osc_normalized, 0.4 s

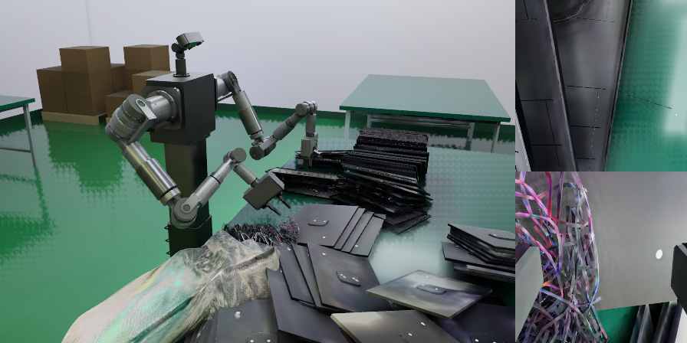R 469 -64 128, 67 22 -71, 71 8 70, 46. L 454 410 155, -1 -2 -100, -2 -100 2, 80. Camera 944 -1677 905, -32 88 -34, 94 34 0

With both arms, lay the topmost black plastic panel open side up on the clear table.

[-0.122, 0.223, -0.187, -0.049, -0.089, 0.156, -0.10, 0.000, 0.000, 0.000, 0.000, 0.000, 0.000, -1.00]
